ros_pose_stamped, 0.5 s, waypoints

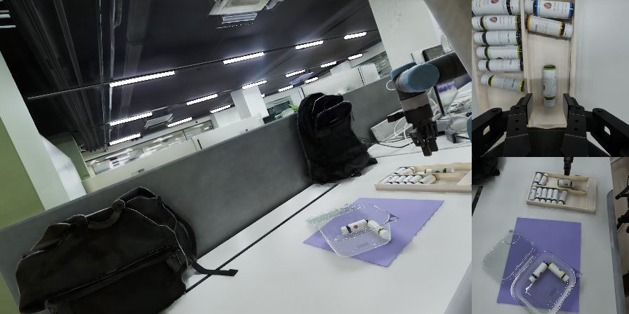R 432 -389 102, 0 1 -100, -9 -100 -1, 38. Camera 65 562 384, 86 -50 -7, -49 -79 -37
pose: {position: {x: 0.4319, y: -0.3894, z: 0.1021}, orientation: {x: -0.999, y: 0.046, z: 0.002, w: 0.006}}
gripper: {position: 0.0383}

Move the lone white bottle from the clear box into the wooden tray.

pose: {position: {x: 0.4330, y: -0.3906, z: 0.1315}, orientation: {x: -0.999, y: 0.046, z: -0.001, w: 0.003}}
gripper: {position: 0.0385}
